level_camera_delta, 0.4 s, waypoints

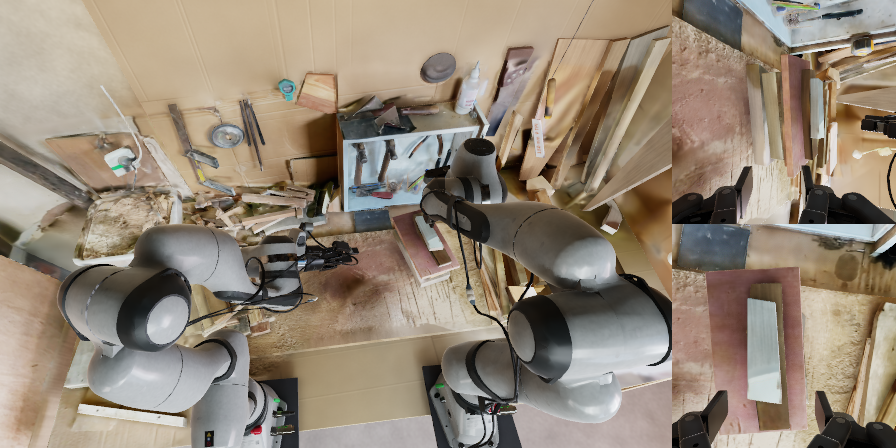R 308 935 624, 0 100 9, 97 -2 25, 75. L 25 984 538, 85 43 30, 43 -90 9, 44. Camera 1174, -2 83 55, 100 2 0

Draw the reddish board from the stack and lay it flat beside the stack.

R485535518493496500499 L591551554506499478500
